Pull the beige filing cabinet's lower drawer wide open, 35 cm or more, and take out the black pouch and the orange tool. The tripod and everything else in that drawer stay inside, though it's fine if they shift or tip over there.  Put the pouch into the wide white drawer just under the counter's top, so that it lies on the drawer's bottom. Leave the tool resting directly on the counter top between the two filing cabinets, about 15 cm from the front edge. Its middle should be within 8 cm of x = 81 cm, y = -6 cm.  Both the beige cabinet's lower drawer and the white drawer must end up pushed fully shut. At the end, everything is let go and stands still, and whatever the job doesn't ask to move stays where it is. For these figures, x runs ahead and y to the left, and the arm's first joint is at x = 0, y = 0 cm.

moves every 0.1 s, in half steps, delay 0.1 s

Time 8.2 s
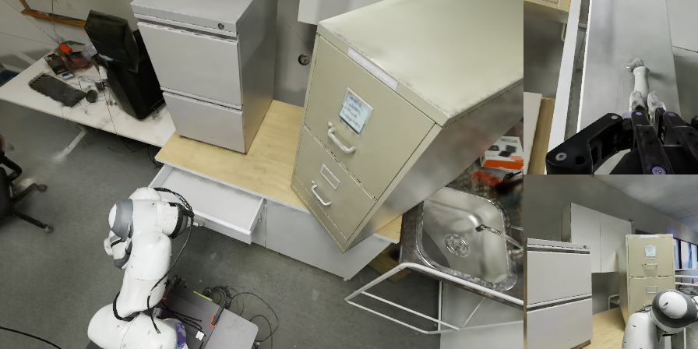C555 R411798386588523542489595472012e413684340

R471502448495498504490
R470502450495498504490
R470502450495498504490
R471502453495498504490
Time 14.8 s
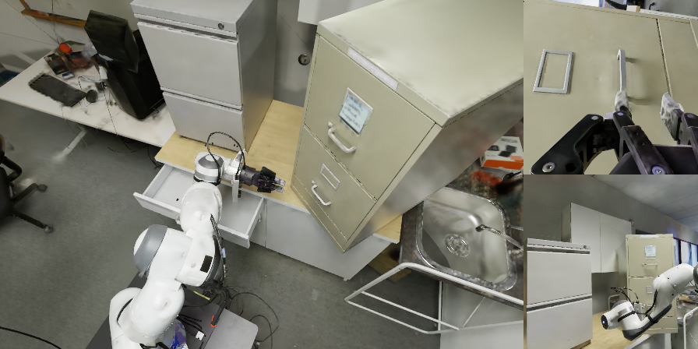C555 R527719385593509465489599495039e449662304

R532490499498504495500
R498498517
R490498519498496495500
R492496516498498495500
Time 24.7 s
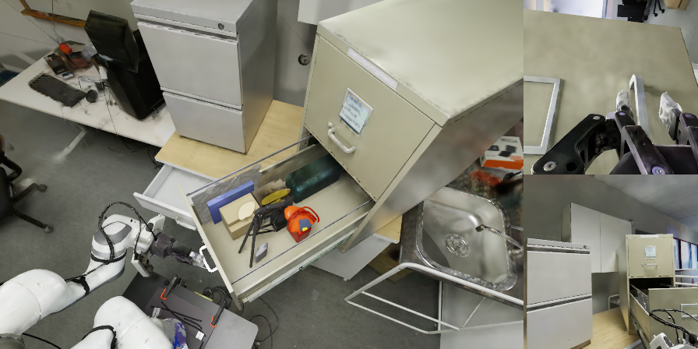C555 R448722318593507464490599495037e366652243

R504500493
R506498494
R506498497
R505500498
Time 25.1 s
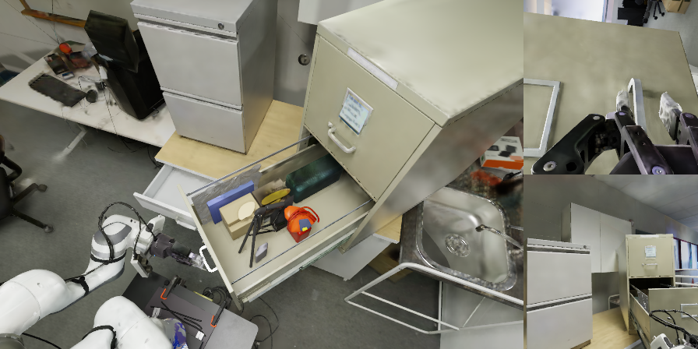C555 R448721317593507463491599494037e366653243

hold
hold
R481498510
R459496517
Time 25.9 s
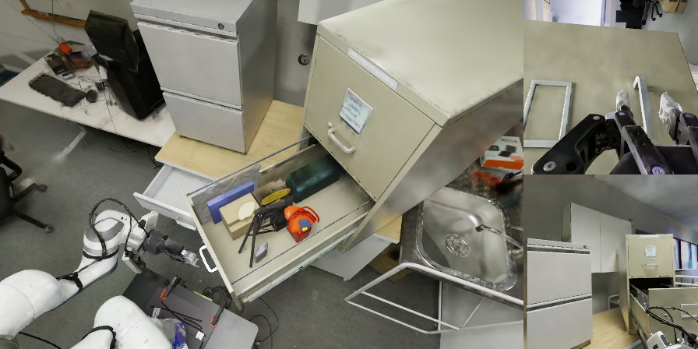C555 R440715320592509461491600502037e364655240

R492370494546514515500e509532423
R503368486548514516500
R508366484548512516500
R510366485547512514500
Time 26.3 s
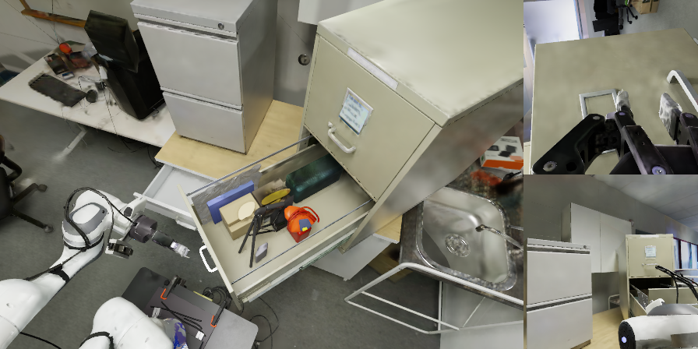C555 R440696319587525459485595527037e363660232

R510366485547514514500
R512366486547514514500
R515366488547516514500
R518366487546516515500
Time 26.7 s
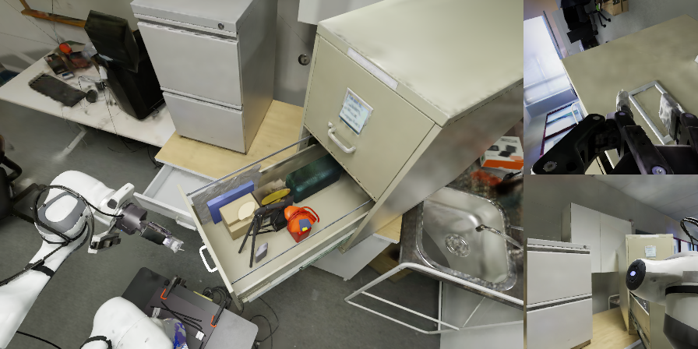C555 R440676317584540462482584551037e362663228

R519370490543518516500e512474524
R518376491543518516500e517466532
R516400495536514517500
R516420499530512516500
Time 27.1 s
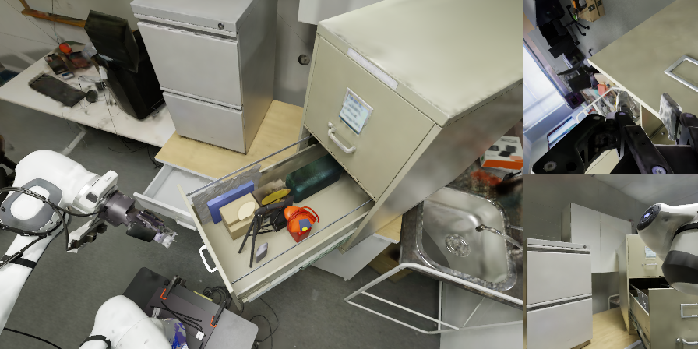C555 R441656314579552468483570569037e361663229

R518454505519510512500
R518480509508508511500
R518496509502508508500
R518504509501506507500
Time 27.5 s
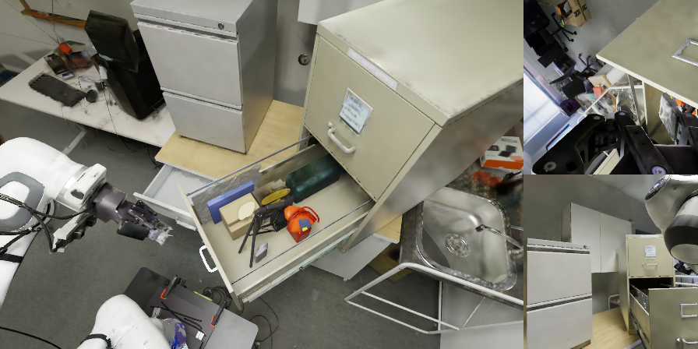C555 R441650314578556470482564575037e361662231

R517504507501506507500
R515502506501506507500
R515502506503506506500
R511500506503504504500
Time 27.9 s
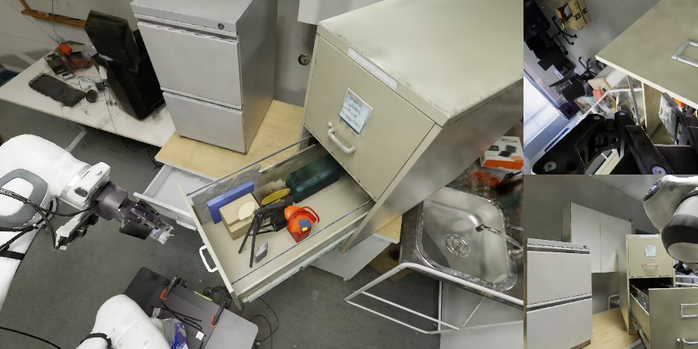C555 R442651314576557469482564575037e362660232

R507500504
hold
hold
R496500495
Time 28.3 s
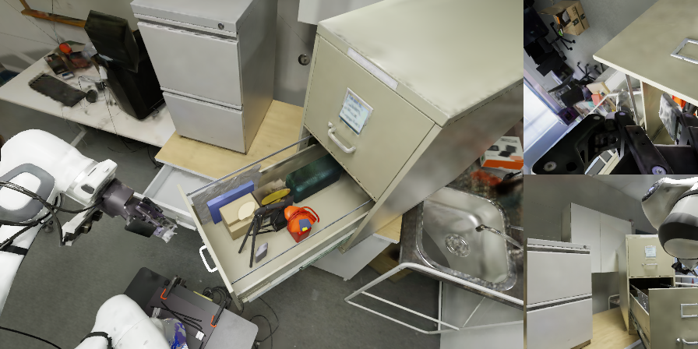C555 R444651315574559468482563575037e364659233

R496500495
R497500496
R497500496
R497500496
R497502496
hold
R501504498
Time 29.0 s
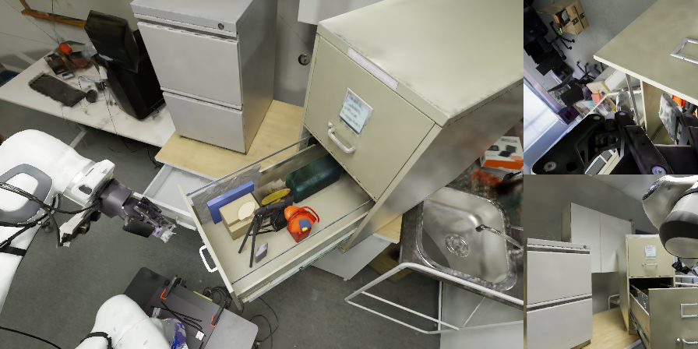C555 R443650315575559469482563576037e364659233

R503504499
R503504499
R503504499
hold
hold
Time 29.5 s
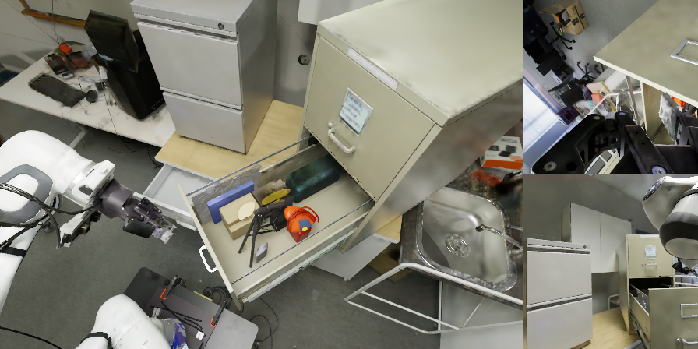C555 R443651314575559469482563575037e363659233

hold
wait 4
R515502515505500503500e507490508
R552514550518500514500e525468529
R610532597535502528500e554440560
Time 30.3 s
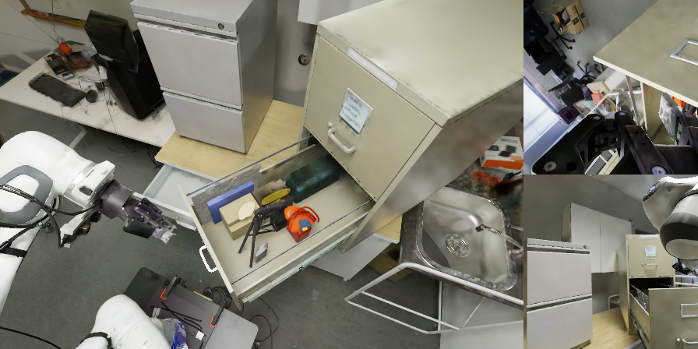C555 R444651316575559470482562576037e365657234

R674554637555510545500e592410596
R735572659572524556500e629392627
R687552622555524545500e613412612
R713556615558536544500e635418621
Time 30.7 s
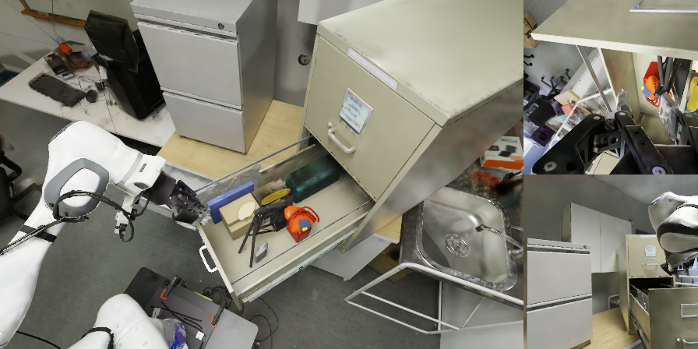C555 R471661333561578488476533592037e375649243

R730558604567548540500e644434622
R755560583572556536500e652448619
R695540551551544527500e618466590
R675534529542542520500e607478575
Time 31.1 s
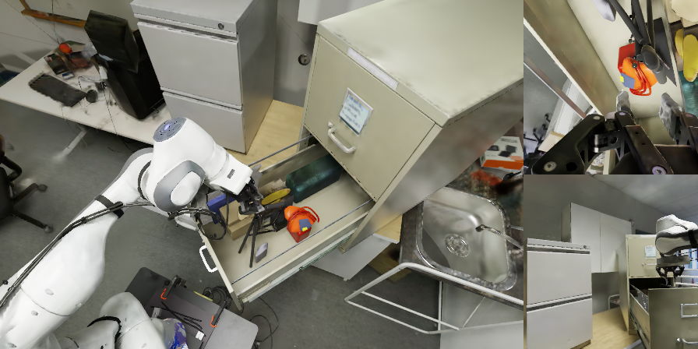C555 R505671343546589502495500600037e391641257

R621518523532532512500e579490556
R574502519523522508500e549494535
R538492513513512505500
R517486511509508505500
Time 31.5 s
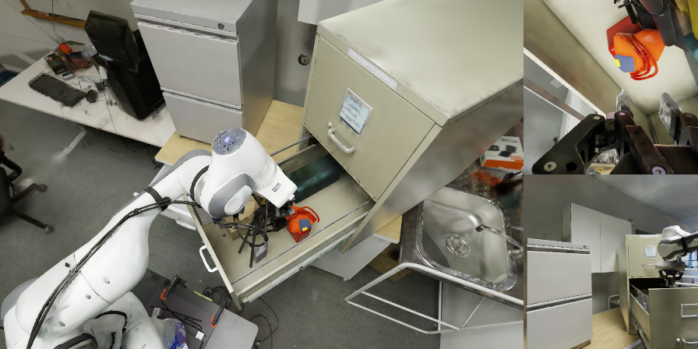C555 R519676345543590507508489599037e401639263

R509486509507504504500
R507488508506504506500
R507492508504504505500
R509496505
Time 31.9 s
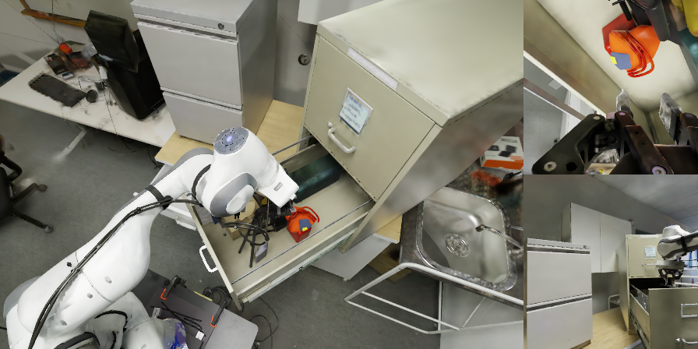C555 R519674346543590509509486599037e402639264

R507500499
R504502497
hold
hold
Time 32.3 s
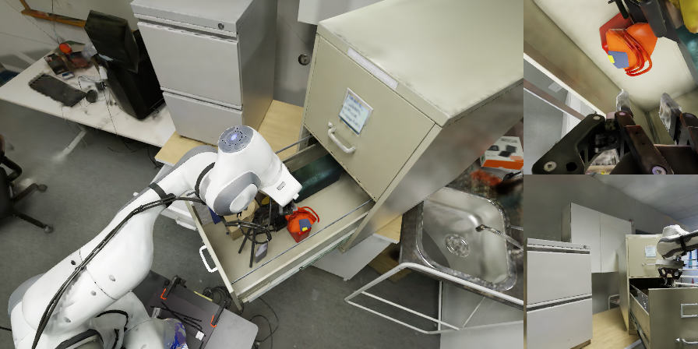C555 R520674347541591508510486598037e403639265

hold
hold
hold
hold
R502522505496498507540
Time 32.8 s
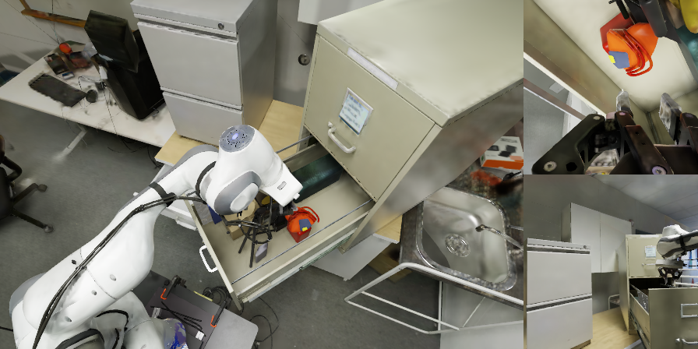C555 R520674346541591508511486598037e404639266

R506544510490498515540
R515570519484498521540
R523584528481498526533
R529588536481496528523
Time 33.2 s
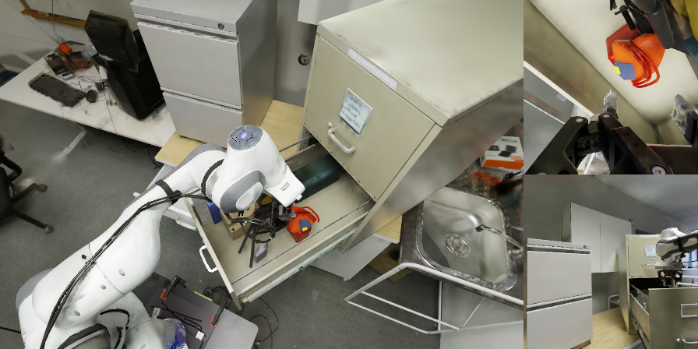C555 R520682347533594502513493599070e408639269

R530584537481496528513
R527574535481496526500
R524560531484496521500
R520546526486494518500
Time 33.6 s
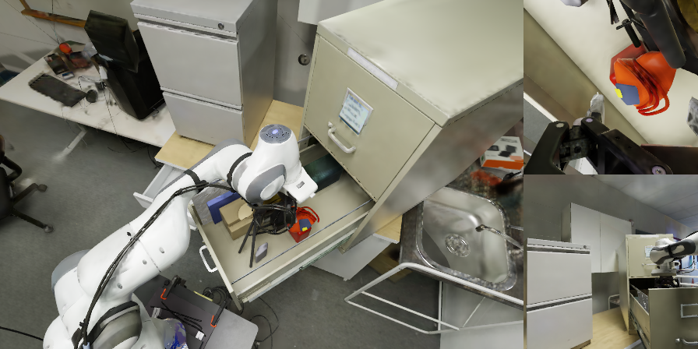C555 R523695350519598493514504599083e418641278

R515532524490494515500
R510524519492494511500
R509518518495496509500
R508516515495496509500
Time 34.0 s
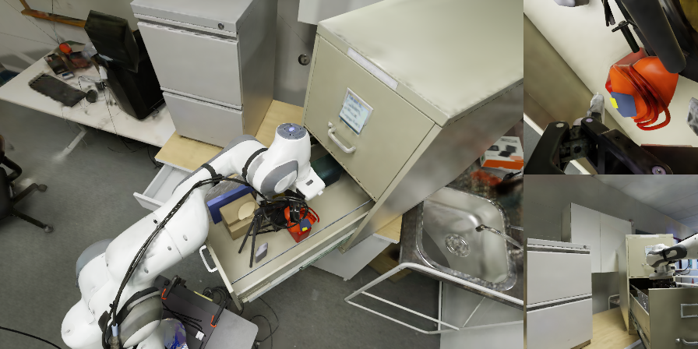C555 R525701352512599489513510599083e425643283

R506514514494496506500
R507514513494494506500
R507516513494494506500
R505514512494496506500
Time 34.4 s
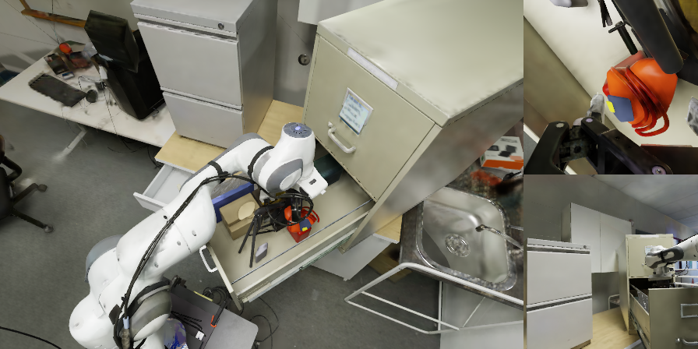C555 R526703353509599486512513598083e428644286

R503510511498496504500
R503504511
R501500507
R502498505
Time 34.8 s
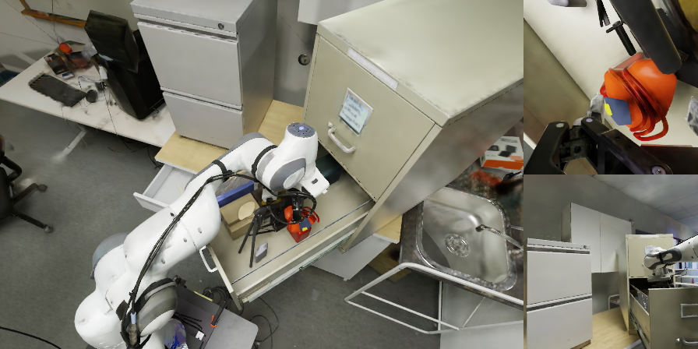C555 R526705354507599485512514598083e430645287

R500498504
R500498504
R500498504
hold
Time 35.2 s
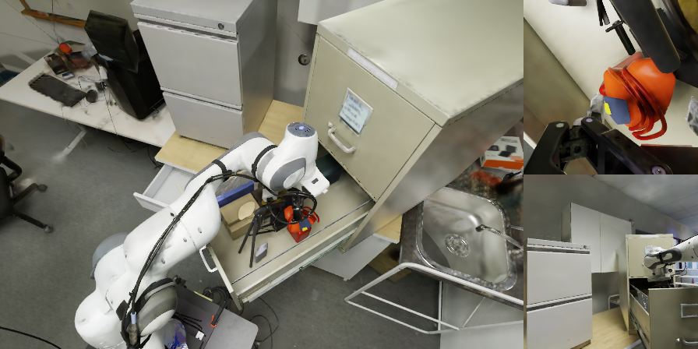C555 R526704354507599486511514598083e430645287

hold
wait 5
R502518496
R503538495
R505558491
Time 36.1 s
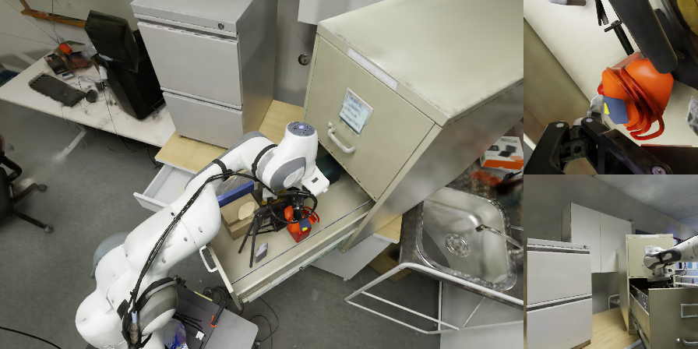C555 R526705355507599485510514598083e430645288

R507572488
R507576486
R508572481
R505550482502502496460
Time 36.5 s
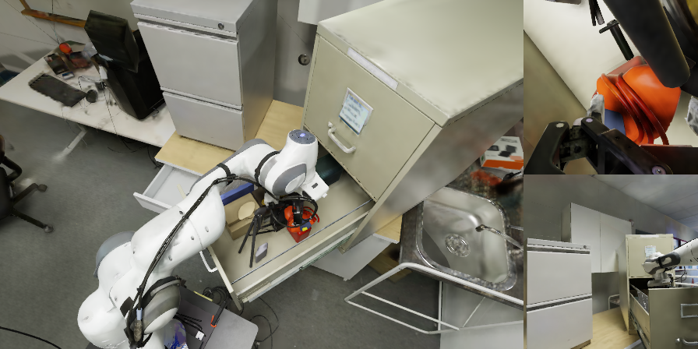C555 R527715354506599484509515598083e431646288

R503530486502502496460
R502514488502502496460
R501506489503500495460
R501510494502500496460e490494490
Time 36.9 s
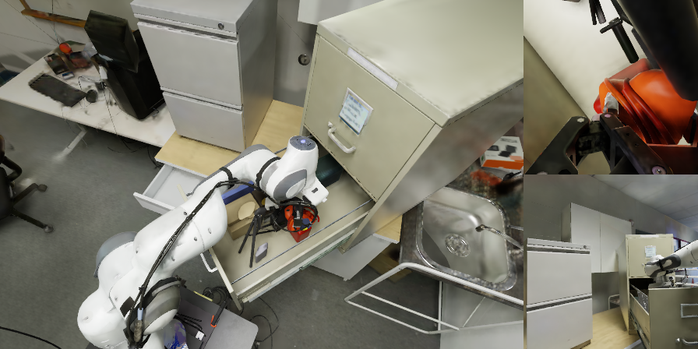C555 R527717353505599484510515598054e431646288

R501514494502500496460
R501514494502500496460
R501514494502500496460
R501514494
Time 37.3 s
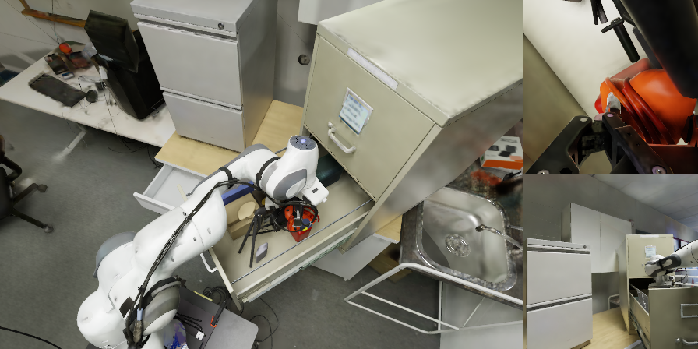C555 R527716353506599484510515598054e430645287

R501516494
R501516494
R501514494
R500510487
R499506477
R497500462
R496494448
R494490438502500496460
R491486432501500498460
R488480433501500498460
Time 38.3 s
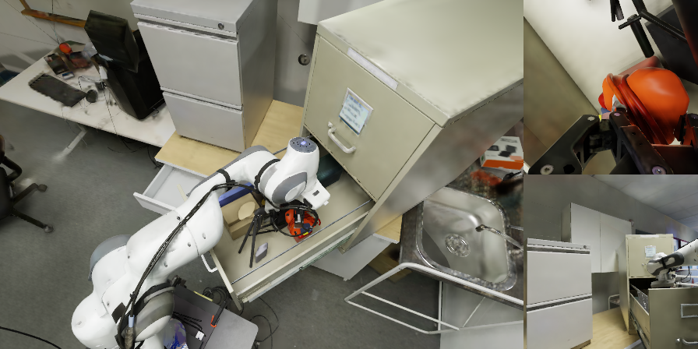C555 R528712347507599485510514598039e428644284

R487474439500500500461
R488460455500500500466
R487444468501500498471
R490426488504498497481
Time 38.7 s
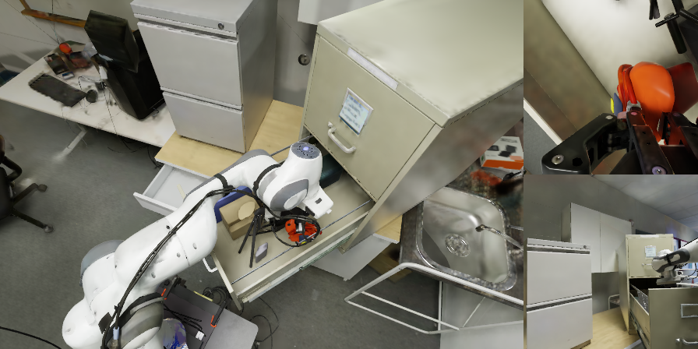C555 R527708340506599484511515598014e426643281

R492404494502498496486
R495410497502498496486
R496426498503500495486
R497448501
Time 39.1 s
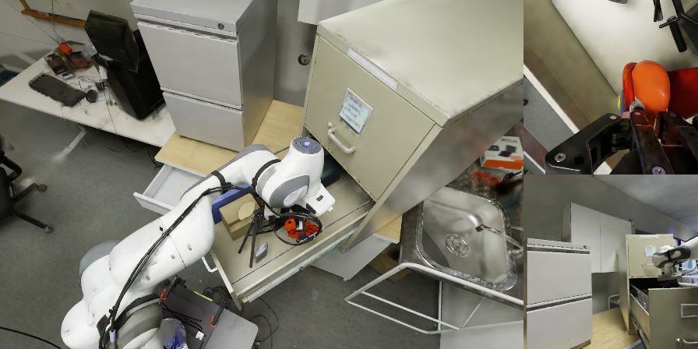C555 R526701339506599484510515598014e425642281

R496462500
R496466498
R496466498
R496470498
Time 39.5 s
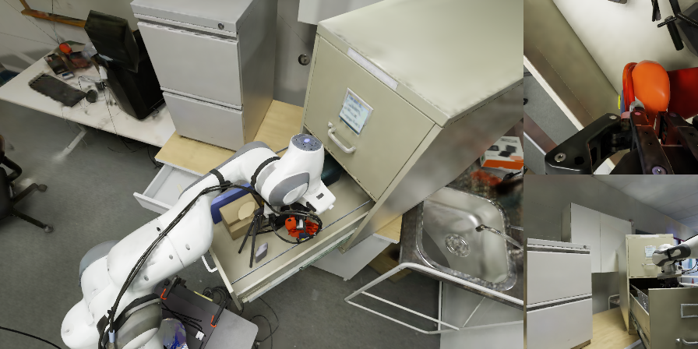C555 R526700339506599484510515598014e425642281

R496476498
R496486498
R499496497
hold
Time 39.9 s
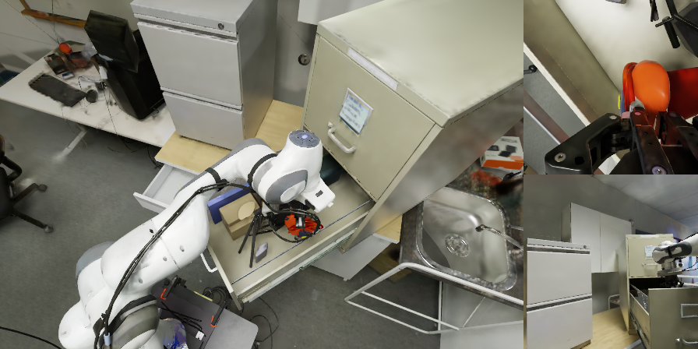C555 R526696339508599485510514599014e424642280

R503506499
R503506499
R496484498502500496490
R489460499506500489490
R477418501510498481490
R464380504515496472490
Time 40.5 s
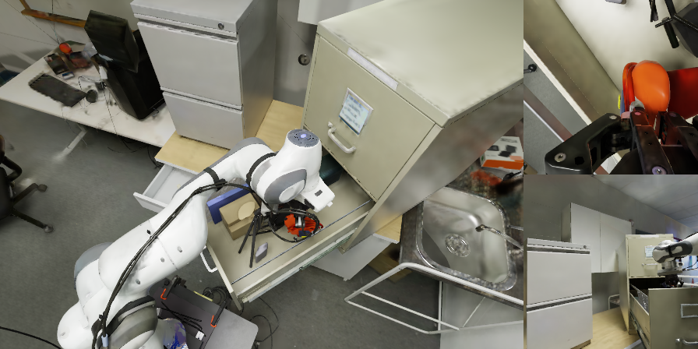C555 R525693339510599487510512599014e421641279

R451358515515486467490
R442352524513480466490
R441366539507468470490
R446384551501458473490
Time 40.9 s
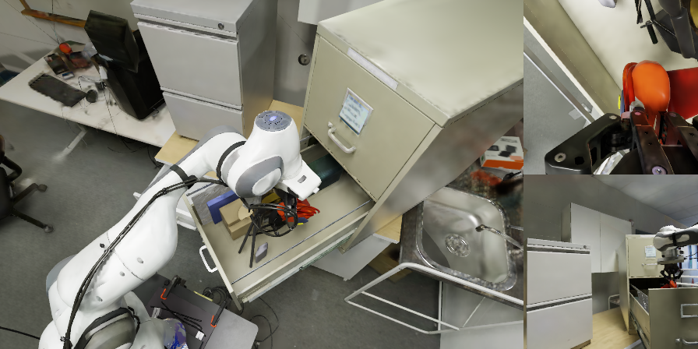C555 R516671343524597496503503600014e413639273

R455398560495452475490
R461406565493450478490
R457410572491448479490
R453410579488448480490
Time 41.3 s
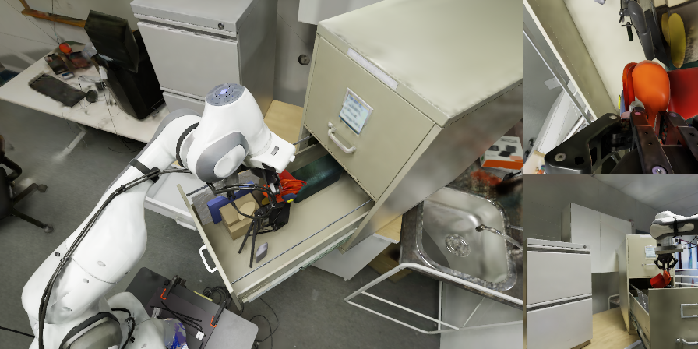C555 R506656352534594503478505597014e408639271

R452426578486456484490
R453442579485464485490
R460458580486470488490
R482472563490480490490
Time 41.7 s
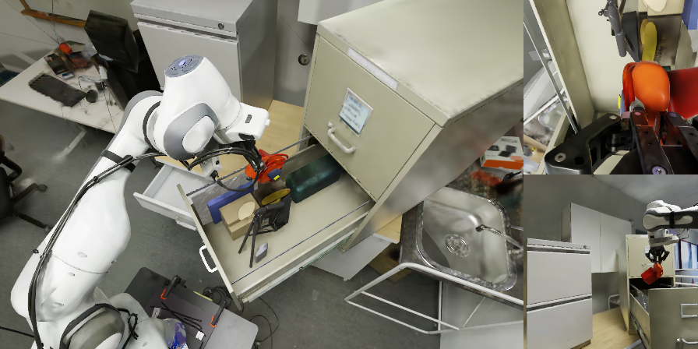C555 R495647362539592505459513590014e407639273

R484484564489484492490
R481490567486486493490
R469492576486486493490
R478490567490488493490
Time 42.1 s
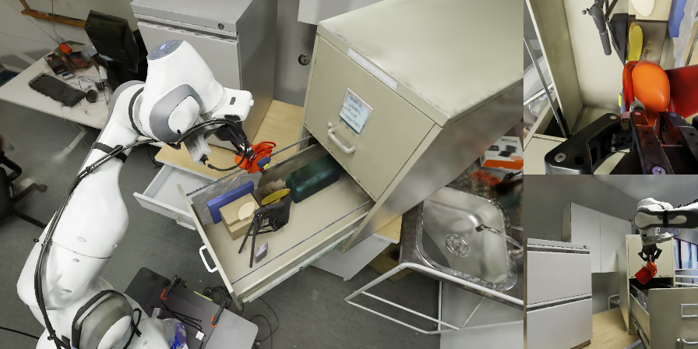C555 R488646370541591502452520586014e409639277

R474492570490490493490
R471494571490492493490
R463498578488492493490
R472498569492494494490
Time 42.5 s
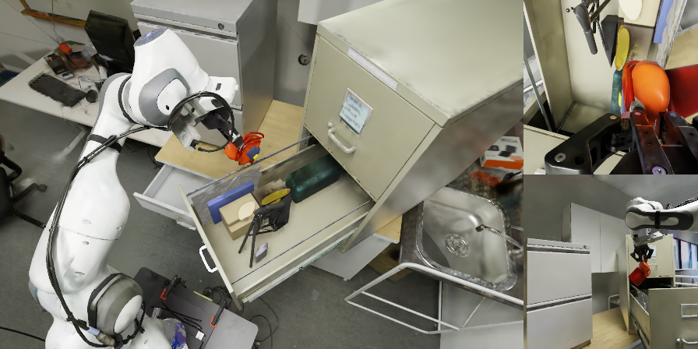C555 R480646378543590499447526581014e411640283

R473500572492496494490
R478498567494496494490
R478498563494496494490
R482498560496496495490
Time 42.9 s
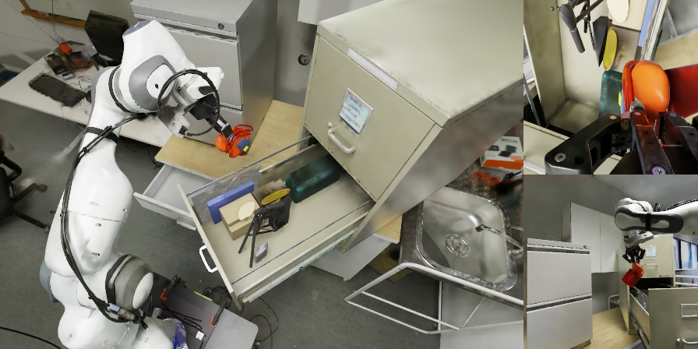C555 R473647386544590495444531577014e413642291

R485498553496498495490
R491496547
R496496541497500496490
R498496538
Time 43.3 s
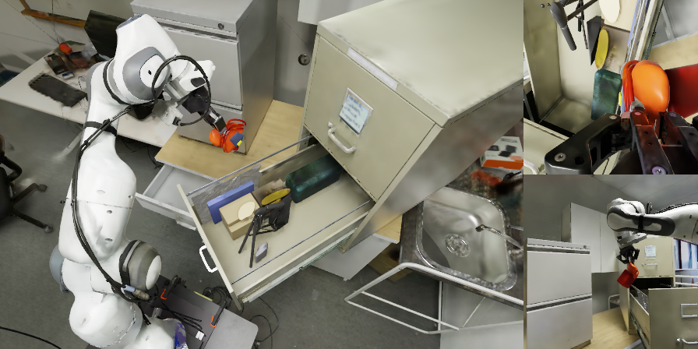C555 R469648391545589493443535575014e414645297

R500496534
R500498534500498496490
R499498531
R499498531
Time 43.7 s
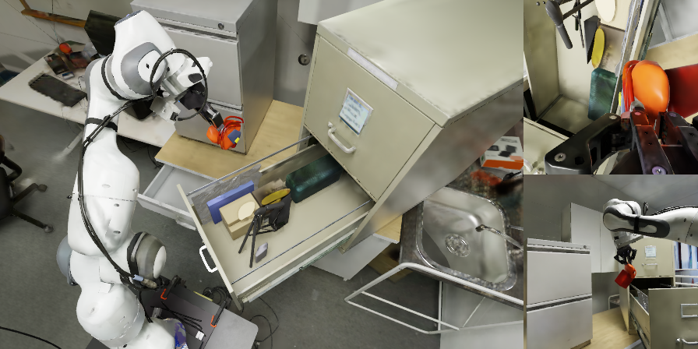C555 R468648394545589492443536574014e415647301

R503498524
R507498522
R509496516e507514526
R510496515
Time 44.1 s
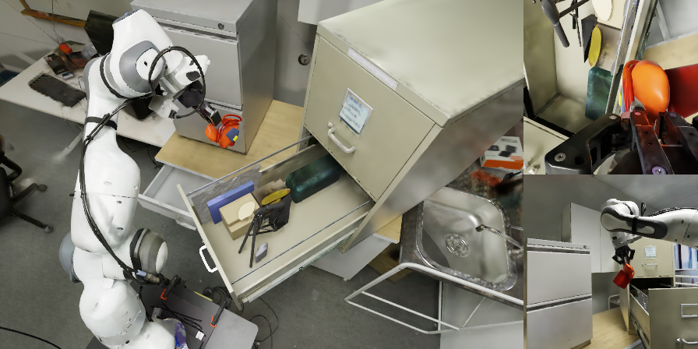C555 R467648395546589492442536573014e415648303

R510498515
R513498514
R512500511
R509500509
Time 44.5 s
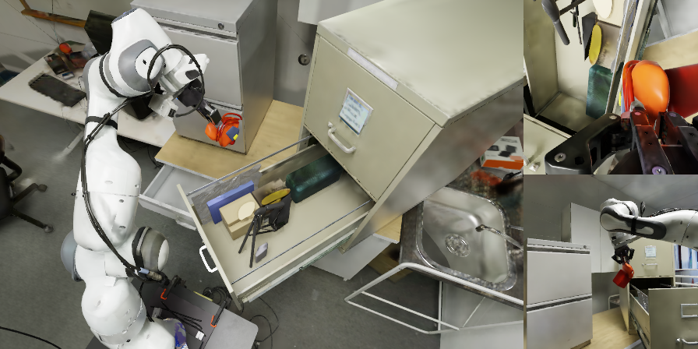C555 R467647396547588493443536574014e415648305

R504500505
hold
hold
hold
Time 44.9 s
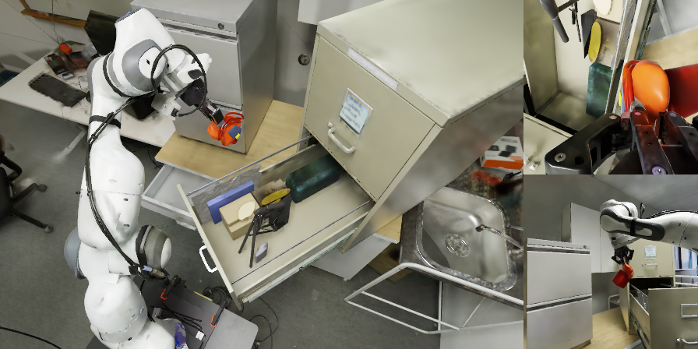C555 R468648397547588493443536574014e416649306

hold
R501504503498498499490e500502504
R506516514496496498490e500506509
R511538535493492496490e501508516
R518564559489486494490e499512522
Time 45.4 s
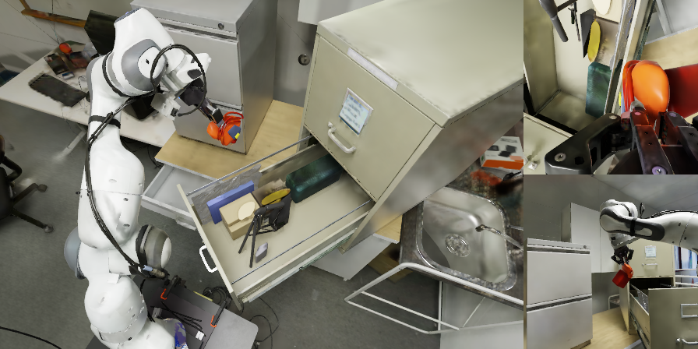C555 R468649398547588493443536574014e416650307

R526592584485478490490e496516529
R530618597481474488490e492518532
R532640603478470486490e489518533
R530656602475466487490e485518533
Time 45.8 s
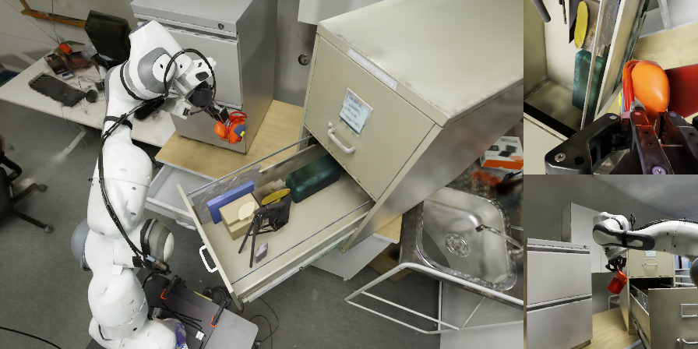C555 R472663412552585492438544565014e415653312

R531666596474462489490e480518530
R532672585473462488490e473516526
R533672570472460485490e466514525
R537668554472460485490e460512520
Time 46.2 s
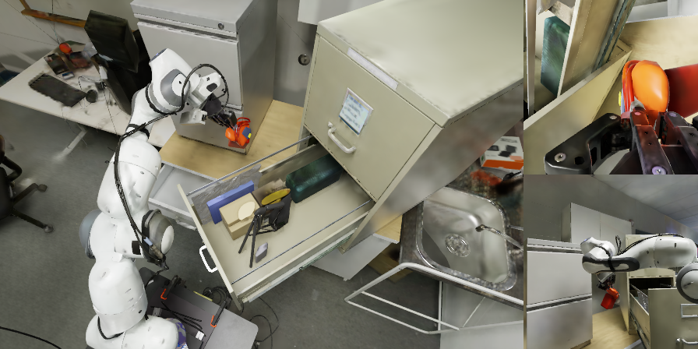C555 R476689430561579493432557546014e412658319

R539658537473462483490e453510516
R544640519474464484490e449508511
R549618506477464483490e446504508
R554594492479466484490e443502501
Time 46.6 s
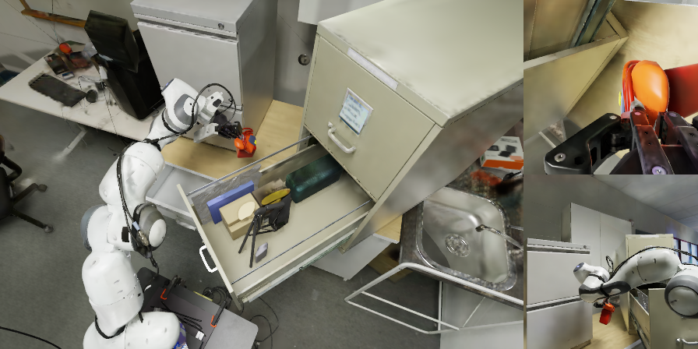C555 R481714439570571496432569524014e406662324

R555570482482470483490e443500497
R554544474484472483490e443498492
R553522469488476485490e442496490
R549504467490478485490e446494487
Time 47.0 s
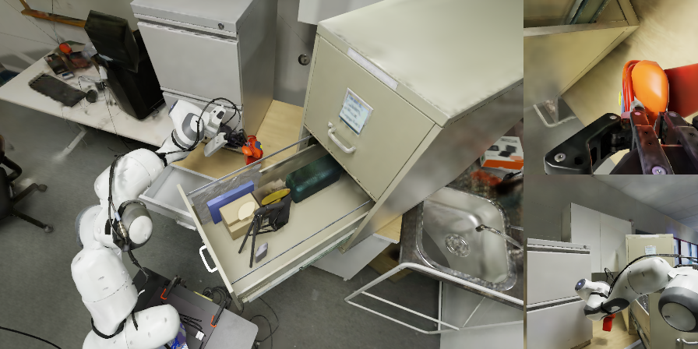C555 R487724440577563503437577507014e398663326

R546490465493482487490e451494485
R541480465497486489490e457492484
R536476467498490492490e465492484
R532478469498494495490e475492487
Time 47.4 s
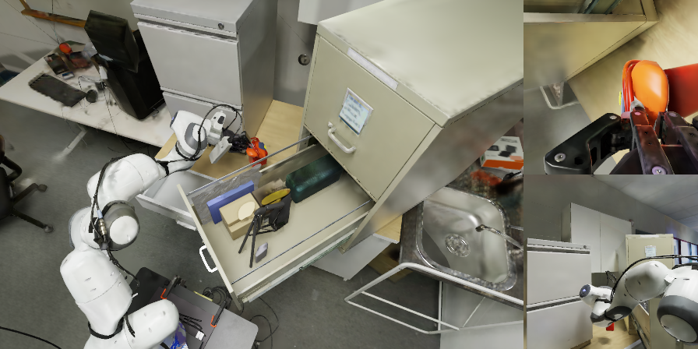C555 R490724439581557509442582499014e392664325

R526482473e485494490
R525484475
R524486476
R524484476
